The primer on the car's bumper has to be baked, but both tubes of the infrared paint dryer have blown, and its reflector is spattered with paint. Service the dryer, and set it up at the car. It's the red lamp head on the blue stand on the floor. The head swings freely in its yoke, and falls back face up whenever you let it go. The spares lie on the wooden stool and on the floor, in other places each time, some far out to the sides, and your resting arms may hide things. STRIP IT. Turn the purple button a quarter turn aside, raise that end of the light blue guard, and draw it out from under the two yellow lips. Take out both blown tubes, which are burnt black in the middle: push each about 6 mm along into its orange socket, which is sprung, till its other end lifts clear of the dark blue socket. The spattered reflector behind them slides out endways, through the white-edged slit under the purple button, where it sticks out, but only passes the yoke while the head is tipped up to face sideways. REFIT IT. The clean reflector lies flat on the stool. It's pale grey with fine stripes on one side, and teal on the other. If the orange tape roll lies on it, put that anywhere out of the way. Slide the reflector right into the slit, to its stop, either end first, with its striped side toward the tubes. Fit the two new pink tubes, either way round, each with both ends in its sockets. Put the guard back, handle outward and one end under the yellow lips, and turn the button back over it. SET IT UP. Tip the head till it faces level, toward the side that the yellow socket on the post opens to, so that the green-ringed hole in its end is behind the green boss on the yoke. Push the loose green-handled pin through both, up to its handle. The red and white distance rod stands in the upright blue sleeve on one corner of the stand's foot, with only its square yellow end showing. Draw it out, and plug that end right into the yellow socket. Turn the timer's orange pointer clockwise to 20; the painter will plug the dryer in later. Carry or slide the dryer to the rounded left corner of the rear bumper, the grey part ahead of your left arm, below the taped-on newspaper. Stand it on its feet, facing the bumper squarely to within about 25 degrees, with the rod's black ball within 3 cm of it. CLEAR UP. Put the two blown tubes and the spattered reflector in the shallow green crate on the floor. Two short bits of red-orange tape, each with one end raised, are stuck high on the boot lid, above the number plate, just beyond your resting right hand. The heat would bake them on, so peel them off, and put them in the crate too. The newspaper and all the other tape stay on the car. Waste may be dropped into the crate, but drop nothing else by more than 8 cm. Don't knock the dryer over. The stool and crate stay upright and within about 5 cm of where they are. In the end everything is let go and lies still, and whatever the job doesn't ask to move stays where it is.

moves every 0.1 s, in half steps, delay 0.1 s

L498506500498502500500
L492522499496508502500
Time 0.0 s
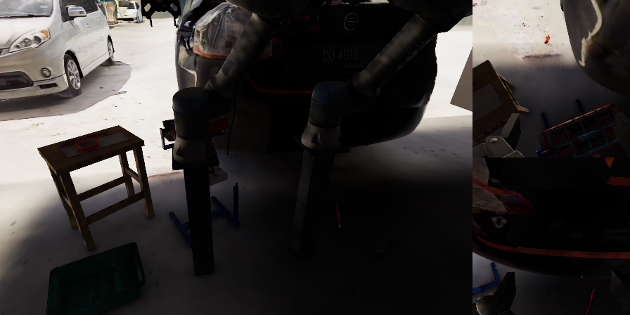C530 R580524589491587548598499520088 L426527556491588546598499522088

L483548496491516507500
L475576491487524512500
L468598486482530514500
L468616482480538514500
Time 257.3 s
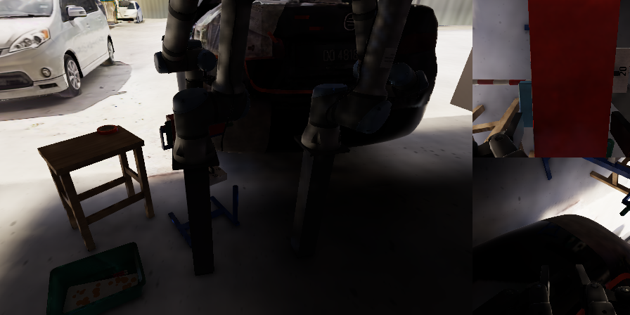C530 R623615545431559542429435474027 L455621544499600502556502417082

L500500500500500500460
L500500500500500500460
L500500502500500500460
L500500500500500500460
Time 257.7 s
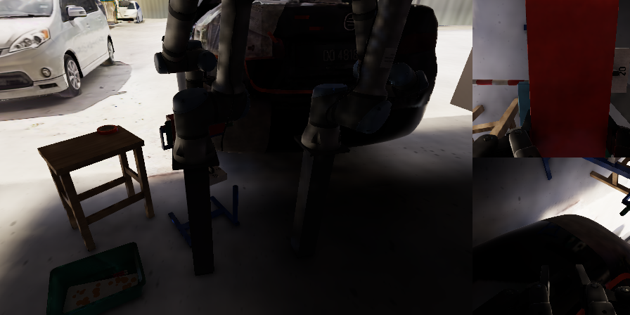C530 R623615545431559542429435474027 L455621544499600502556502417061

L500500500500500500460
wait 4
L500498500
hold
L500496500
L498494502
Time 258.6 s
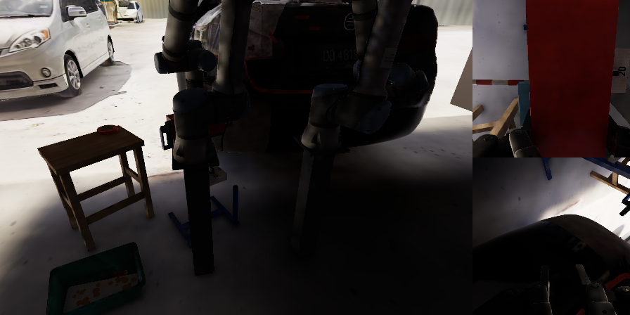C530 R623615545431559542429435474027 L455621544499600501556502417061

L498494502
L498494504
L496488504
L496484504
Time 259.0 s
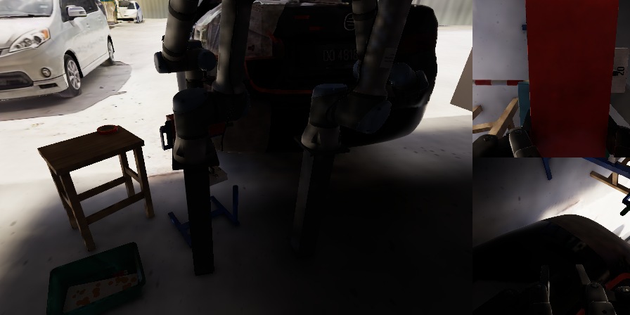C530 R623615545431559542429435474027 L456621543499600501556501417061

L496480504
L496482504
L496486504
L497492506
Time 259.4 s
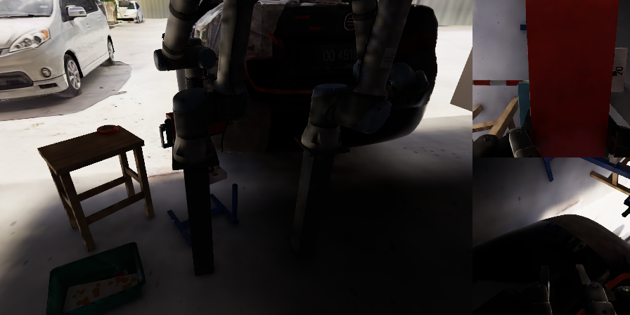C530 R623615545431559542429435474027 L455618543499600501556501417061

L499496506
L497496506
L496494504
L496494504
L496496504
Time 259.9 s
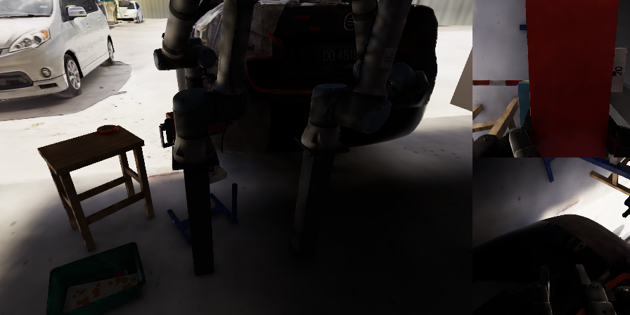C530 R623615545431559542429435474027 L456618543499600501556501417061

L496496504
L496496504
L498496504
L498496504
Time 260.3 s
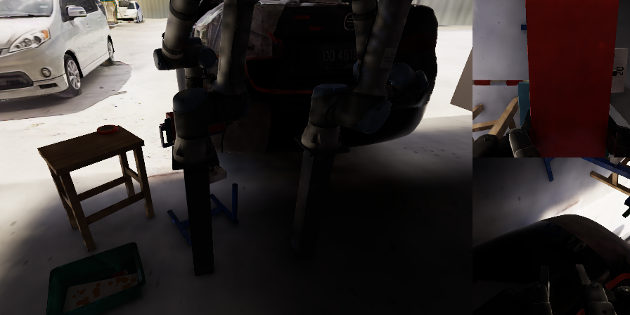C530 R623615545431559542429435474027 L455618543499600501556501417061

L498496504
L498496504
L498496504
L495496505502504502490
L489496505502510502490
L483496508502518502490
L479496509502522502490
L473496511502530500490
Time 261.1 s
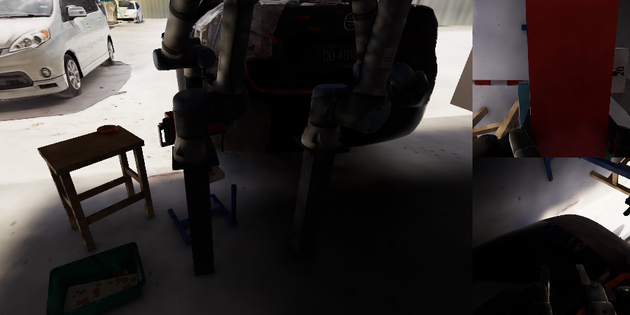C530 R623615545431559542429435474027 L454618544499600501549502413061

L467496512502534500490
L463496512502538500490
L465496512502536502490
L463496512502536502490
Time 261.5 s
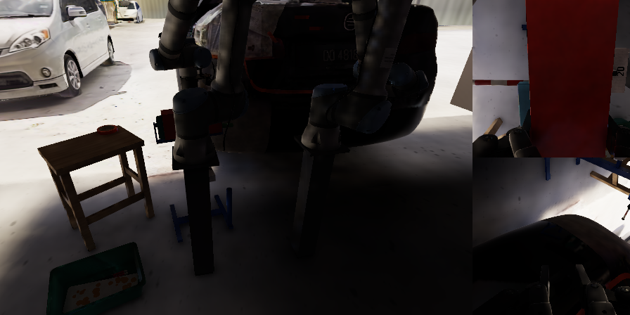C530 R623615545431559542429435474027 L448618545500600502528502404061

L465496514500536502490
L475496511500524502490
L475496511502524502490
L473496509502526500490
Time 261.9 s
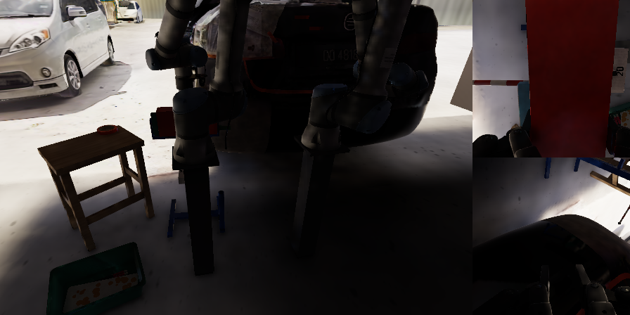C530 R623615545431559542429435474027 L444618546500600502512502401061

L475496509502524500490
L479496511500522500490
L479496509500522502490
L475496509500526502490
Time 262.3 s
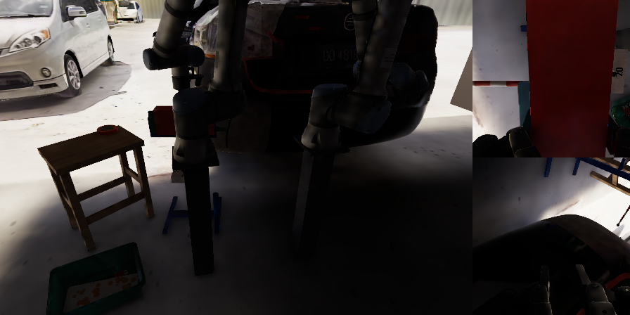C530 R623615545431559542429435474027 L440618547501600502498502400061

L477496509502522502490
L479496509502520500490
L479496511502520500490
L481496508500518502490
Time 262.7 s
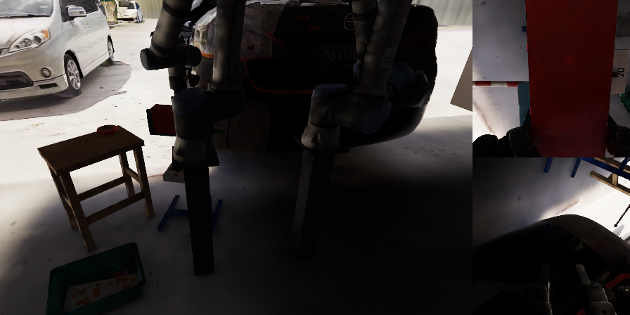C530 R623615545431559542429435474027 L437618548501600502484502401061

L483496508500516502490
L483496508502514502490
L485496508502512500490
L487498508502512500490
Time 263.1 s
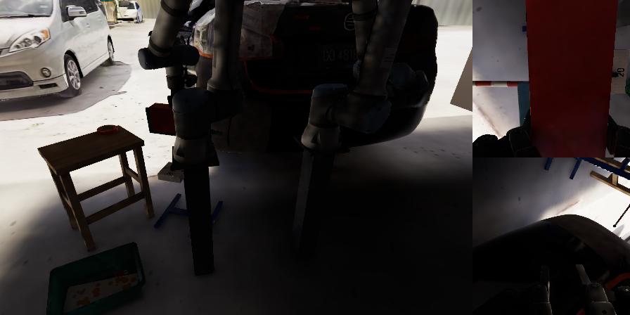C530 R623615545431559542429435474027 L434618549501600502474502403061

L489496507500510502490
L489496507502510502490
L489494507502508502490
L489496505502508500490
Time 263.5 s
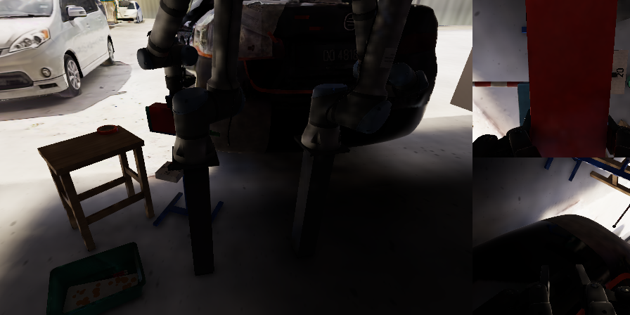C530 R623615545431559542429435474027 L432618550501600502467503406061

L491496505500506500490
L491498505500506502490
L491496507500506502490
L491496505502506502490
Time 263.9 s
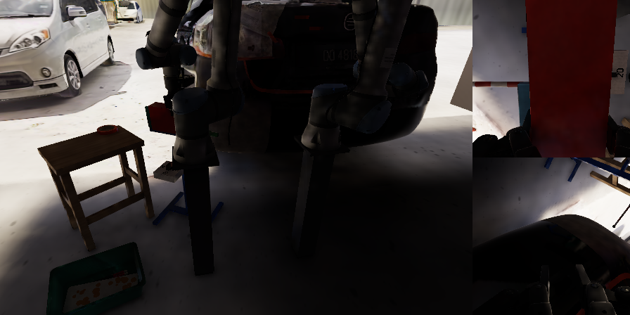C530 R623615545431559542429435474027 L431618550502600502464502407061

L493496505502506500490
L493496505502506500490
L493496505500506502490
L491496505500506502490
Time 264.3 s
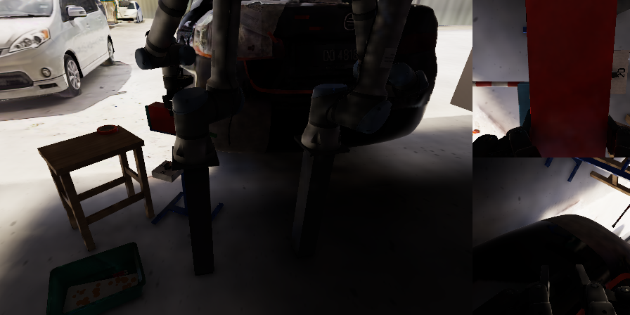C530 R623615545431559542429435474027 L431618550502600502460503408061

L491496505500506502490
L491496507502508502490
L491496507502506502490
L493496505
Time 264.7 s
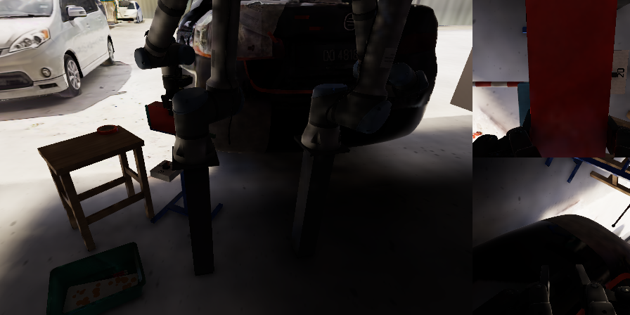C530 R623615545431559542429435474027 L429618551501600502456502410061

L496496504
L496496504
L496496504
L496496504
L496496504
L496496504
L496496504
L496496504
L496496504
L496496504
L496496504
L496496504
L496496504
L496498504
L496500504
L496502504
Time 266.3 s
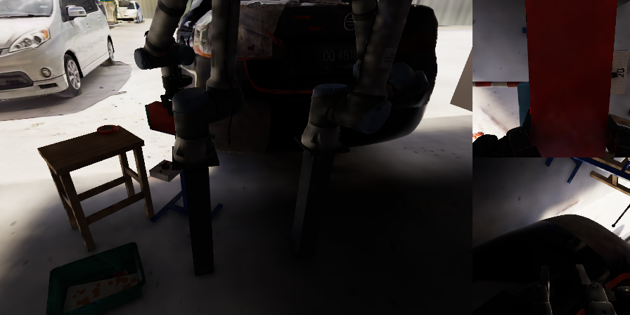C530 R623615545431559542429435474027 L429618551501600502456502410061

L498504502
L498506502
L498504502
L496504504
